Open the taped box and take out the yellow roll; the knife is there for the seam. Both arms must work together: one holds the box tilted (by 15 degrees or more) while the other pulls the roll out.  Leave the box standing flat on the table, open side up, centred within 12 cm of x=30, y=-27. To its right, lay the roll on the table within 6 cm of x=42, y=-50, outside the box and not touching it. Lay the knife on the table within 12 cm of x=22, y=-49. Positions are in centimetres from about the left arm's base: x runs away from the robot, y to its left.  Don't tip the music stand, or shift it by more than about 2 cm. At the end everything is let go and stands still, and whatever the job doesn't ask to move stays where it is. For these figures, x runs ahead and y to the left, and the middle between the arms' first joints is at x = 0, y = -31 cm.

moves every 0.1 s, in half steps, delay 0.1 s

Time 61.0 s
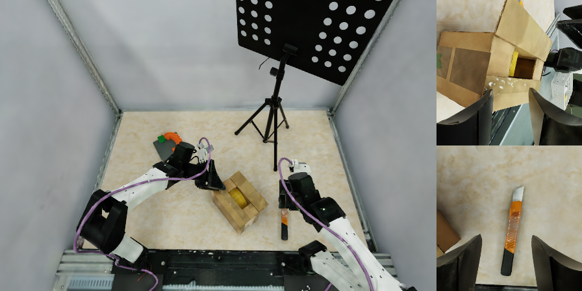C557 R557713326495580560600504504060 L497709338585553506552419473040

R418460468458446524500 L490518489492500507500
R412462467457448526500 L490518489492500507500
R404464464457450526500 L490518489492500507500
R398464463457450526500 L490518489492500507500
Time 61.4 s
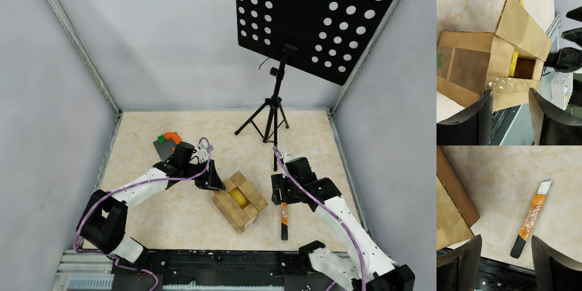C557 R549709326478589541597513522060 L497709338585553506552419473040

R390464461457452526500 L490518489492498507500
R388464460459456525500 L490518489492500507500
R412468461467466522500 L490518489492500507500
R414468462467468522500 L490518489492500507500
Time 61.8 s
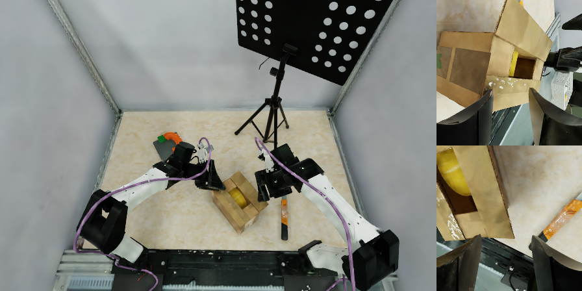C557 R535707325466592519589525538060 L497709338585553506552419473040

R412468463466468521500 L490518489492498507500
R418468468468470520500 L490518489492500507500
R411470464466468521500 L490518489492500507500
R411468460462466520500 L490518489492500507500
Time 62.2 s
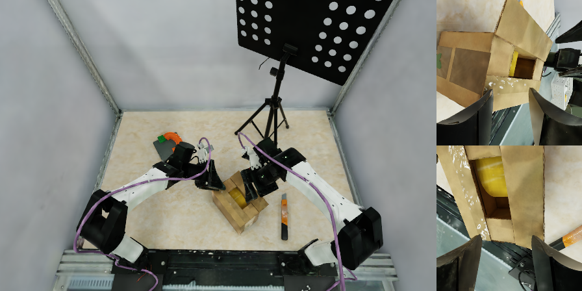C557 R524706325459591504582535546060 L497709338585553506552419473040

R420466462466472520500 L490518489492498507500
R438492462465470519500 L490518489492500507500
R464514459462470520500 L490518489492500507500
R476510462467474518500 L492518489492500507500
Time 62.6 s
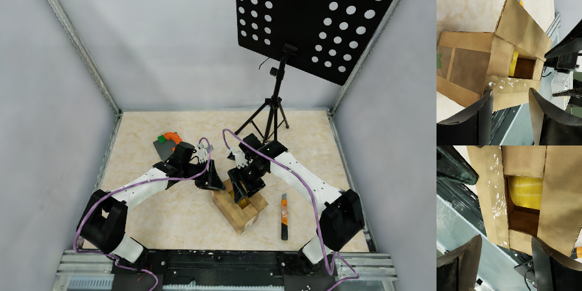C557 R514707324456589488574544551060 L497710338585553506552419473040

R478512467475482515500 L490518489492500507500
R481506469484490515500 L490518489492500507500
R483506470487494514500 L490518489492500507500
R485512471488496512500 L490518489492498507500
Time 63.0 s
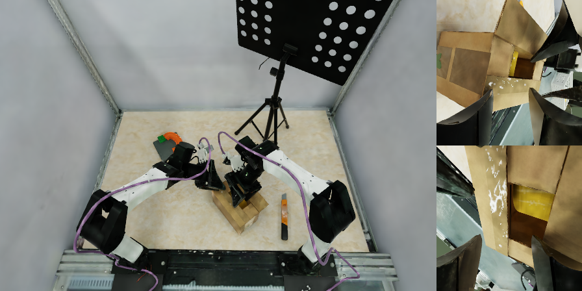C557 R513712322455587478569549553060 L497710338585553506552419473040

R483508474488496512500 L490518489492500507500
R481504475490496513500 L490518489492500507500
R482502478490496511500 L490518489492500507500
R486506478489498508500 L490518489492498507500
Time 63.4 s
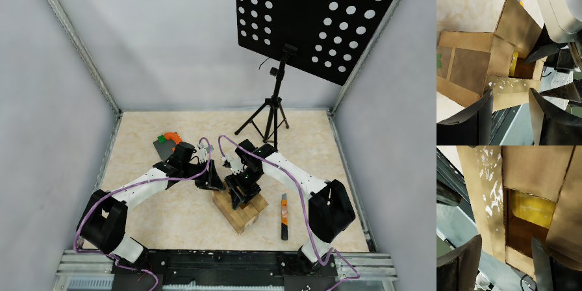C557 R512715321453585476568552553060 L497709338585553506552419473040

R488508479490498506500 L490518489492498507500
R488512479491498505500 L490518489492500507500
R490512480492498503500 L490518489492500507500
R493510481493498501500 L490518489492500507500
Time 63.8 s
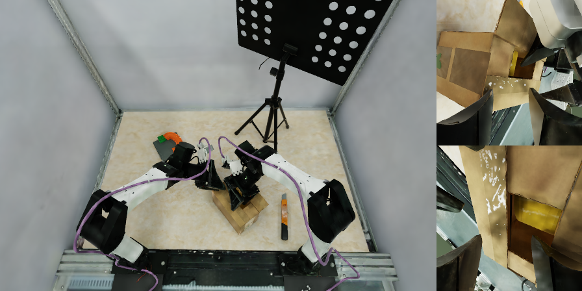C557 R511716320451584475566554552060 L497709338585553506552419473040

R496508485493498501500 L490518489492498507500
R498506486493498501500 L490518489492498507500
R498506486493498501500 L490518489492498507500
R498506486493498501500 L490518489492500507500
R498506486494498499500 L490518489492500507500
R498506486494498499500 L490518489492498507500
R498506486494498499500 L490518489492498507500
R498506486493498501500 L495488487493496506500
R498506486493498501500 L500460482494494504500
R492506481493496501500 L491452476492486498500
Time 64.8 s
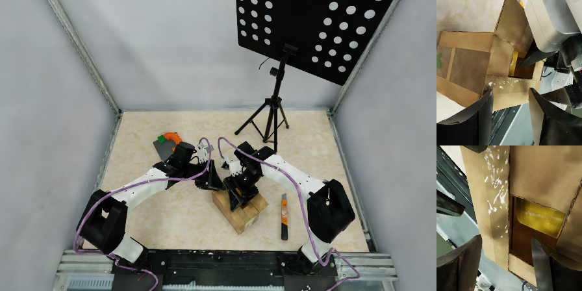C557 R510716320451583475566554552059 L497709337584553506553419474040

R485504475494496499500 L482442476495476491500
R483498474492496503500 L469448481499462479505
R482490474488498506500 L460454486499454473505
R486478478485500508500 L461458495503448466506
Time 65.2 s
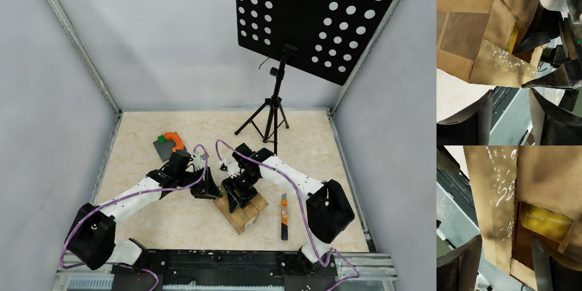C557 R509717319451584475565554554059 L493709328583556508556419486043

R485464480482500509500 L462454506505444462500
R481452480481500511500 L462448515507442461505
R476438480481500511500 L462444515508440460500
R469428481485502508500 L461442517510440460505
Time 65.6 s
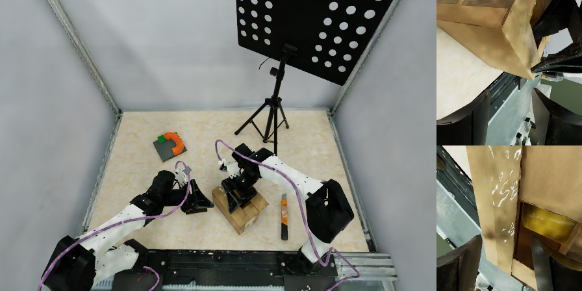C557 R509716319451583474564555554059 L485712320583550525550414503048

R465424477488502506500 L456446513508440460500
R456432466489500499500 L455450510505440462505
R450440461493500492500 L453454506502440463500
R447452457499502484500 L468456511500456471500
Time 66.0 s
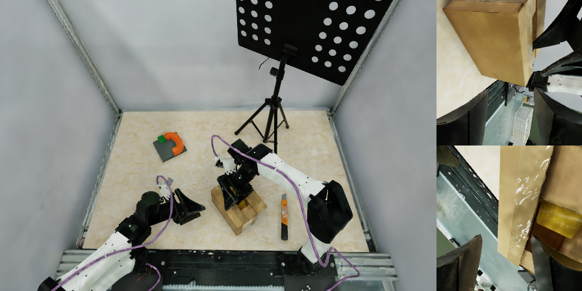C557 R504709319450583475563555555059 L477711317580538547536408514053

R449464458502506477500 L480466519499470479500
R456480457505508476500 L492476527496480489500
R460490459506510474500 L496478522500486491500
R463502461505510476500 L498468519504490491500
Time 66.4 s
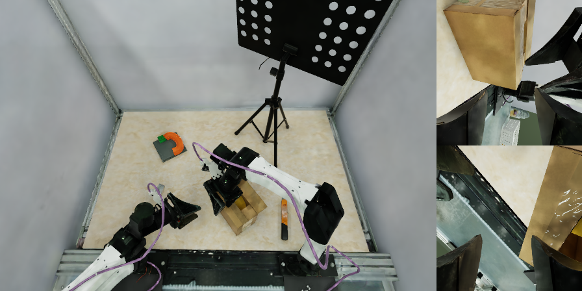C557 R495707314458588480566545560059 L474710316576534556528406519054

R463506465506510478500 L499464517507492490500
R468508469508510479500 L500462513507496490500
R473506474509510482500 L502464510509498491500
R484492488514510480500 L502464510511498492500
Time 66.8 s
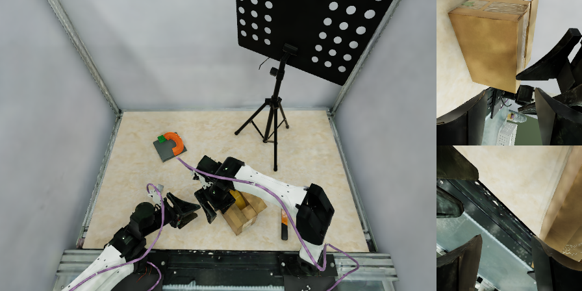C557 R490711309469594485571533562059 L474710317574534557527406522054

R494480499519508478500 L503466508510498494500
R520462523526510477500 L502472505509500495500
R546452537531510472500 L502478505506500496500
R552456531524508478500 L501486503
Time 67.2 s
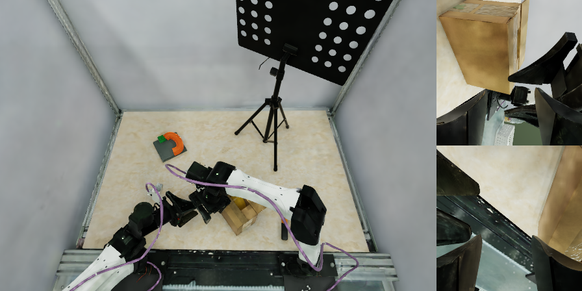C557 R488711310477597498575519564059 L474707318575531559524405519054

R563466536524508478500
R570476540525506481500
R573480543526504483500 L501504498
R574482540523502484500 L501504498
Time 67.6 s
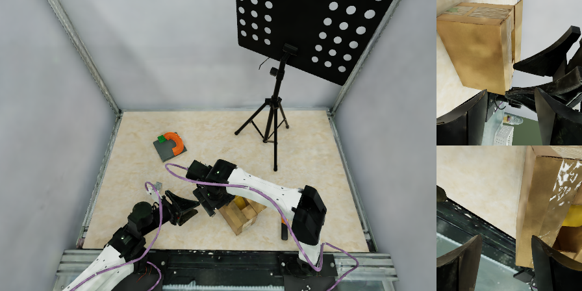C557 R495710316488599511578503563059 L474706319575529560523404518054

R562482534520500490500 L501504498
R546482529519500493500 L501504498
R536482522515498496500 L501504498
R529482518512498499500 L501504498
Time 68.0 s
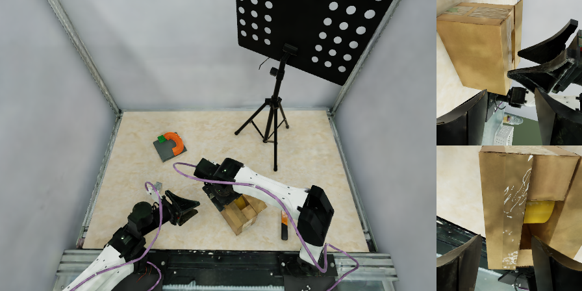C557 R503711322496598520578491562059 L474706319575529560523404518054

R524480514511500501500 L501504498
R523480513511500501500 L501504498
R524478511511500501500
R523478513511500501500
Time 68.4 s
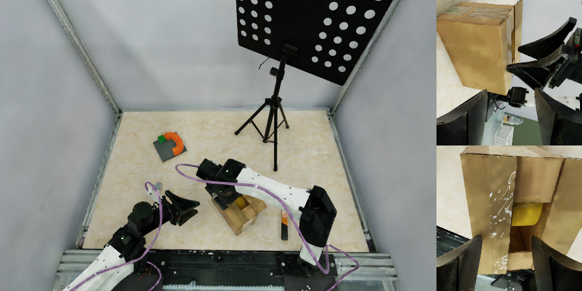C557 R506712324498597524577486562059 L474706319575529560523404518054

R520478509508500502500
R515478505505500503500
R513478502
R510478498
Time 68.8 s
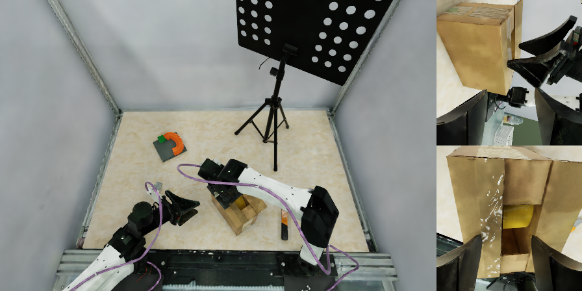C557 R507713326499596527576483562059 L474706319575529560523404518054

R510476498
R509476495
R511478496
R509480495
R509486495
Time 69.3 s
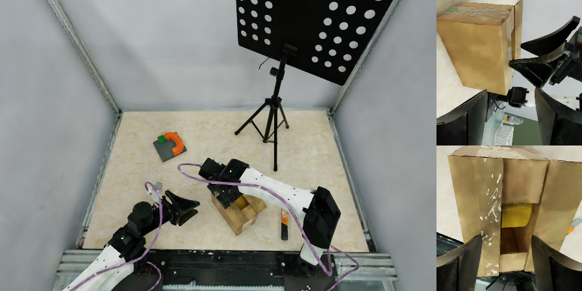C557 R507711326497596529577484562059 L474706319575529560523404518054

R507496494
R506502496
R504504495
R504502497
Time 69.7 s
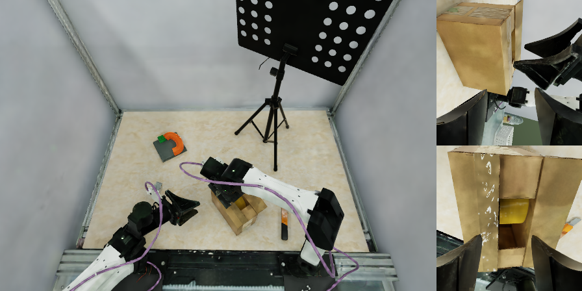C557 R508710326497596529577484562059 L474706319575529560523404518054

R501502498
hold
hold
R496502500
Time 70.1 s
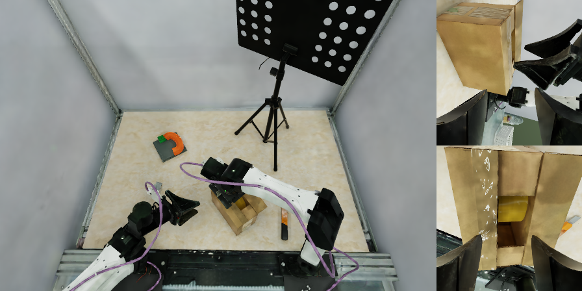C557 R509710325498596528577484562059 L474706319575529560523404518054

R497502501
R497502501
R497502501
R497502501
R497502501
R497502501
hold
R497502501
hold
R496500494487502509500
R495498487475502519500
R494496480465502528500
R493492472459500531500
R488488464457498535500
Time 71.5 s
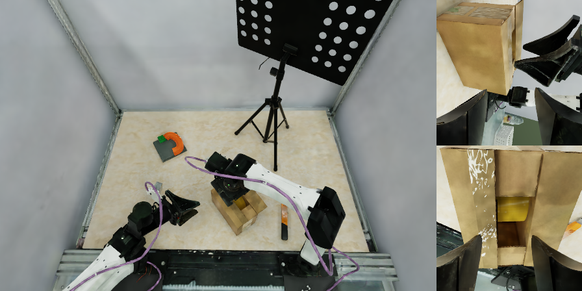C557 R509710326492598519580495560059 L474706319575529560523404518054

R489484457455498539500
R490482455455496539500
R492482452454496540500
R494486453456494541500
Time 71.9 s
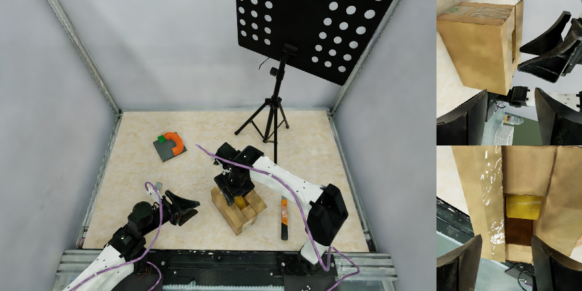C557 R509710324478597500581518556059 L474706319575529560523404518054

R494488453459494545500
R491492458464492547500
R485492466472492551500
R479498475482492542500
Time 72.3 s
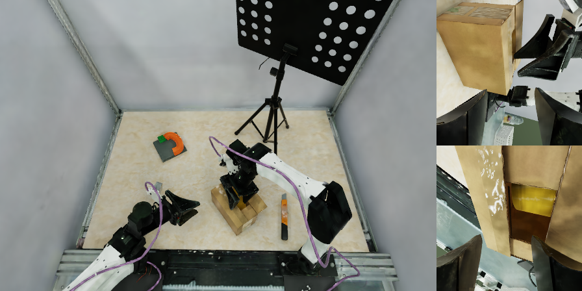C557 R511712320464591481577541549059 L474706319575529560523404518054

R476502480493492534500
R476502486499492526500
R476502486501494521500
R479500488503494517500
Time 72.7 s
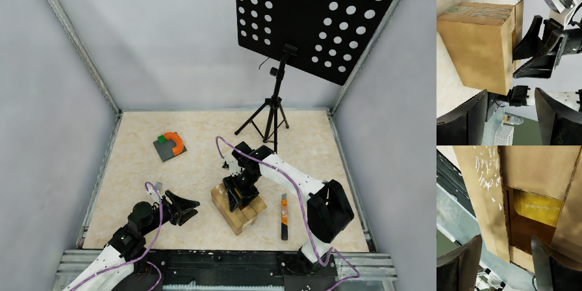C557 R510715319455586475573551546059 L474706319575529560523404518054

R480502486502496514500
R483498485500496513500
R479496483500496513500
R480498482501496512500
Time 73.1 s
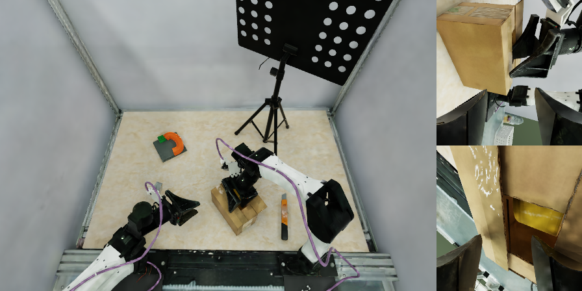C557 R509717319454585476571552547059 L474706319575529560523404518054

R481500480499496511500
R484498482500496509500
R487494485500498509500
R488492488500498509500
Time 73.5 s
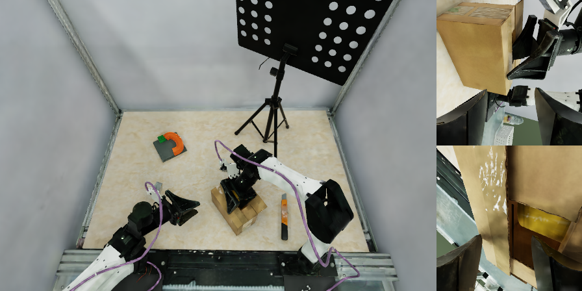C557 R508718318453585475570553547059 L474706319575529560523404518054

R490492489500498509500
R491492487500498509500
R491492487500498509500
R490492489501498507500
R493492492
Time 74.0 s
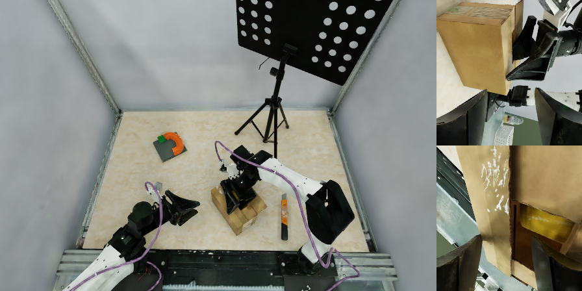C557 R507718317452584475569554548059 L474706319575529560523404518054

R494490495
R497492496
R499494497
hold
